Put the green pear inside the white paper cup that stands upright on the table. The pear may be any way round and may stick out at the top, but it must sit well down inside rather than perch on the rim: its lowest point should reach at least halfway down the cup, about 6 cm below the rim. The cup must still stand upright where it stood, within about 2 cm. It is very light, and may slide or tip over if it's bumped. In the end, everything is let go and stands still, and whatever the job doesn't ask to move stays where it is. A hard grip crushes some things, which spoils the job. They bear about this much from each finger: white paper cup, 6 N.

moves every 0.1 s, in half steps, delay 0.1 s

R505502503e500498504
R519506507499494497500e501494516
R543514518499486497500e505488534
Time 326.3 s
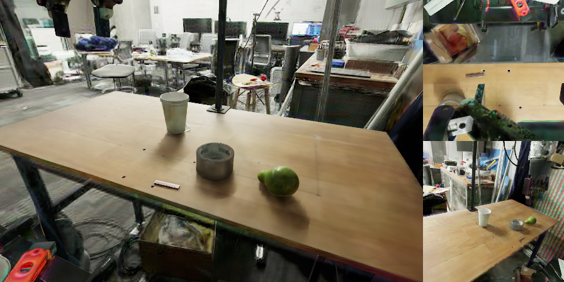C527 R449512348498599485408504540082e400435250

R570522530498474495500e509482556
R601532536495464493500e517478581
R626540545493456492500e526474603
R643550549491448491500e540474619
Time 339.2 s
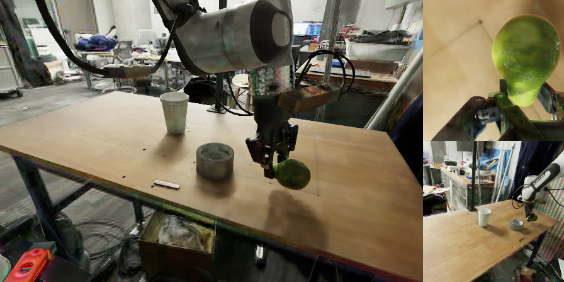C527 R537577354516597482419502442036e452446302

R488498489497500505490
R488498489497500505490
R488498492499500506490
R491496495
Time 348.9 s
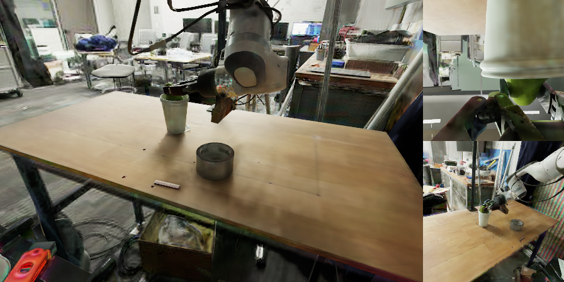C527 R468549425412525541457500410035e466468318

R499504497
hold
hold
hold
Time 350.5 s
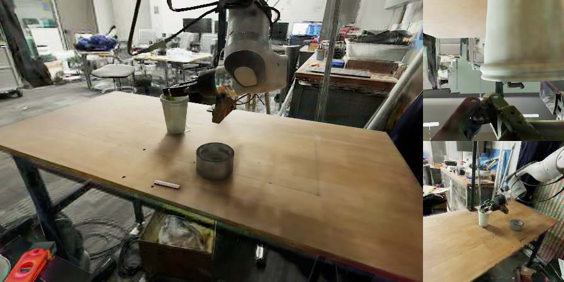C527 R468550425413526541458500409044e466468318

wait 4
R501486498
R504474497
R509450496
R514428491
R530402482500498500538
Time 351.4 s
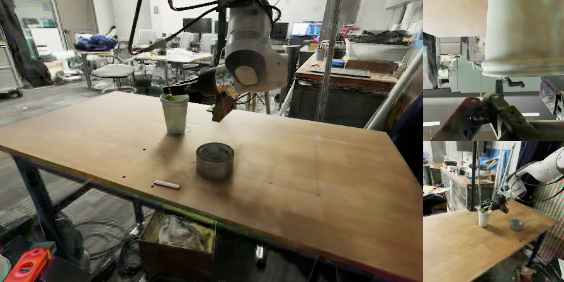C527 R468548425412525541458499409044e466468317

R546384472501498498538
R538410475501500498535
R524444481499500497527
R505474487498498499518
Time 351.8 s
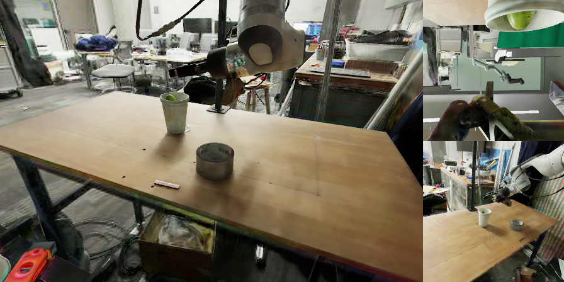C527 R475534423413525541457500410068e465464314

R493492492498498499510
R491496495
R493496496
R493496496
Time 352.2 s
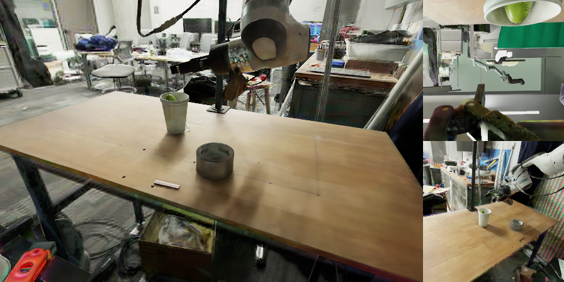C527 R475533422413526541457500410082e465464313

R495496497
R497496496
R500496496
R500498496
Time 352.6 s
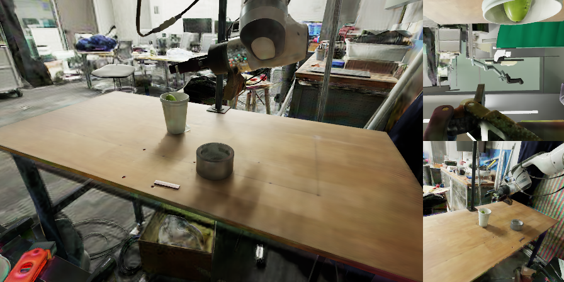C527 R474533422412526540458500409082e465463313

R500498496
hold
hold
hold
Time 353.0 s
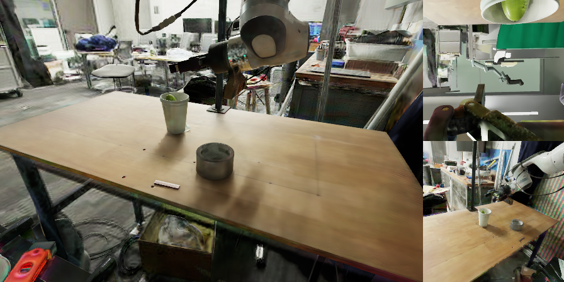C527 R475532421412526540458500409082e464463313

hold
hold
hold
hold
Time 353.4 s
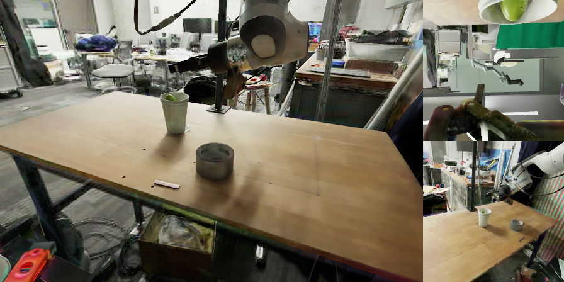C527 R474532421412526540458499409082e464462313

hold
hold
hold
hold
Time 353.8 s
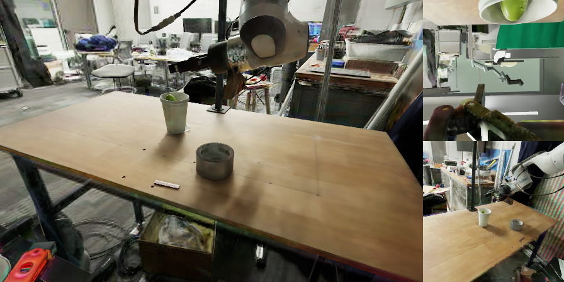C527 R474532421412526540458499409082e464462313

hold
hold
hold
hold
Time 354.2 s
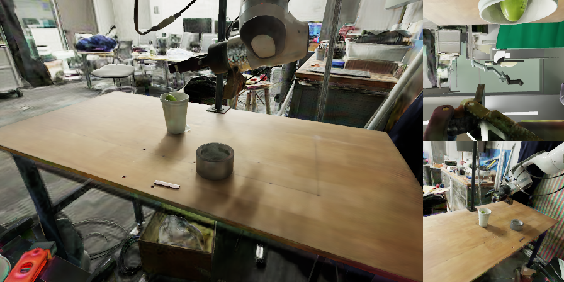C527 R474532421412526540458499409082e464462313

hold
hold
hold
hold
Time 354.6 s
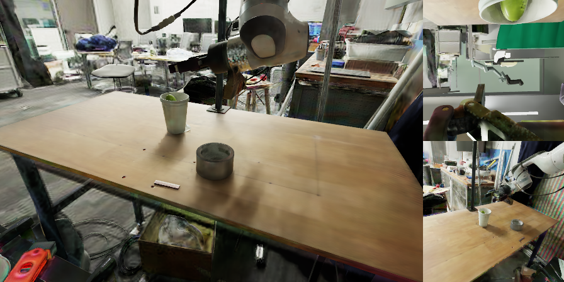C527 R474532421412526540458499409082e464462313

done
